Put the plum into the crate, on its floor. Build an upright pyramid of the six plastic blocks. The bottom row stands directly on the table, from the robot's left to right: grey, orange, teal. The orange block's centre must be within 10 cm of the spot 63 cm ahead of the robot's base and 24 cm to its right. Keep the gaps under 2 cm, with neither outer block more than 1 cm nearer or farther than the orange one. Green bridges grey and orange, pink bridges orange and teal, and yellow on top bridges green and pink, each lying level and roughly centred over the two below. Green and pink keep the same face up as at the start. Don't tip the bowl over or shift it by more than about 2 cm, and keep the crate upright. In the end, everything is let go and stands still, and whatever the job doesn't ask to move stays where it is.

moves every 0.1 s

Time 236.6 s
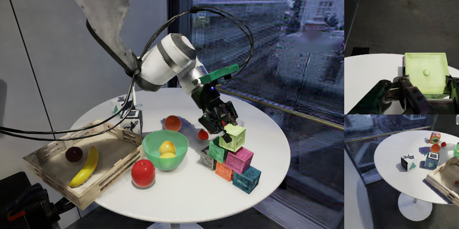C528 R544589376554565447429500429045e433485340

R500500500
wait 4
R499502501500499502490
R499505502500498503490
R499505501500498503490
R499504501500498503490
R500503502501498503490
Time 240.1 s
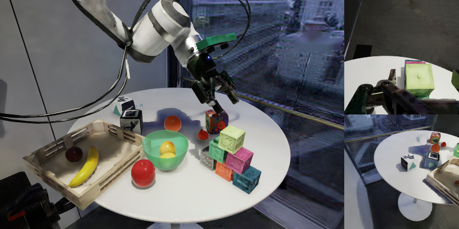C528 R540569383553567449431499428079e427478338

R494497498
R496497498
R497497498
R499498498
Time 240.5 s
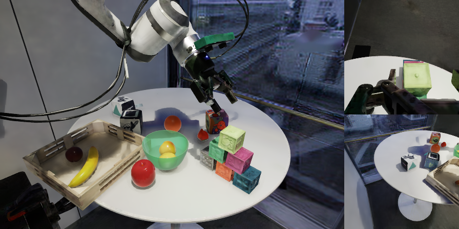C528 R539569383553567448431499428079e426477338

hold
hold
hold
hold
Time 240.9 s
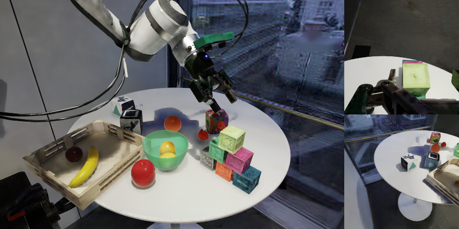C528 R538568382553567448431499428079e426477338

hold
hold
hold
hold
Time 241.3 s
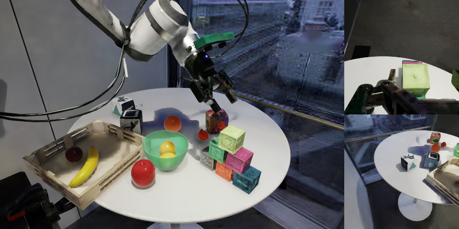C528 R538568382553567448431499428079e426477338

hold
hold
hold
hold
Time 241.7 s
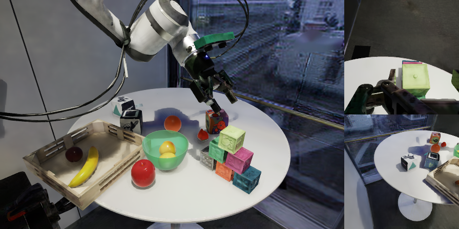C528 R538568382553567448431499428079e426477338

hold
hold
hold
hold
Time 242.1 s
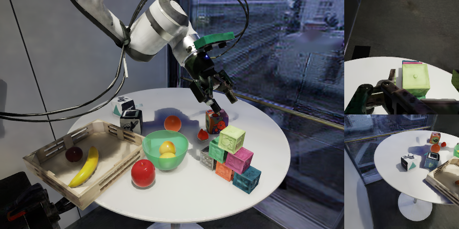C528 R538568382553567448430499428079e426477338

done
